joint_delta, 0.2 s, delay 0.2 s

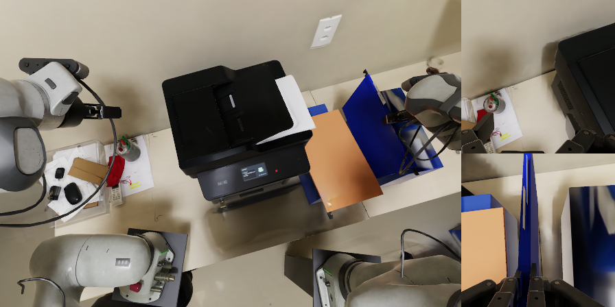R joints 27 -6 -42 -143 24 150 -53, 506 -448 379, 30 18 -94, 29 -95 -9, 11. L joints 5 -62 6 -160 0 126 8, 354 395 587, 48 -3 -88, -1 -100 3, 88. Camera 71 2 1114, 34 9 -93, 10 -99 -5

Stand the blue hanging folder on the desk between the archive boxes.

R517618501516743517305489 L500500500500500500500501
